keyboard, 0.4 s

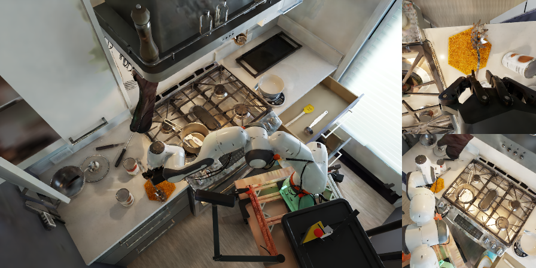R -273 1412 506, -20 98 -5, -82 -19 -54, 36. Camera 1531, 0 88 48, 100 0 0

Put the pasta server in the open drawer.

> w1 x1
